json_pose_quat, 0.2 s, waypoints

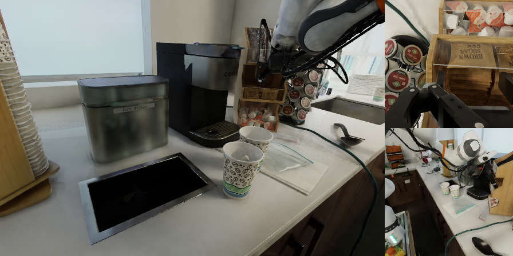R 674 -189 195, 33 -40 -86, 67 74 -8, 72. Camera 257 490 321, 73 -54 -41, -57 -82 5
{"arm": {"position": [0.674, -0.189, 0.195], "rotation": [0.231, 0.336, 0.903, -0.133], "gripper": 0.072}}

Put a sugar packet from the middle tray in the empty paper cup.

{"arm": {"position": [0.676, -0.191, 0.185], "rotation": [0.241, 0.337, 0.903, -0.116]}}
